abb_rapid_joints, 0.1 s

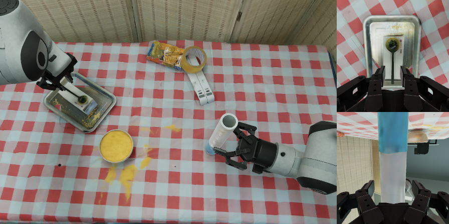R joints -38 27 12 -141 81 93 -32, 444 -180 146, 33 95 1, -95 33 0, 67. L joints 2 22 5 -109 -2 131 86, 622 327 156, 0 1 -100, -84 54 0, 28. Camera 236 -36 864, 38 2 -93, 2 -100 -1
T_ROB_R: MoveAbsJ [-38.2,26.9,12.4,-141.0,81.0,93.3,-31.7], vmax, fine, tool0;
T_ROB_R: g_MoveTo 66.9;
T_ROB_L: MoveAbsJ [1.7,22.0,5.4,-109.1,-2.1,131.3,85.6], vmax, fine, tool0;
T_ROB_L: g_MoveTo 27.6;

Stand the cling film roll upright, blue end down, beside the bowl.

T_ROB_R: MoveAbsJ [-38.9,26.9,10.9,-140.6,79.2,92.1,-31.4], vmax, fine, tool0;
T_ROB_R: g_MoveTo 85.0;
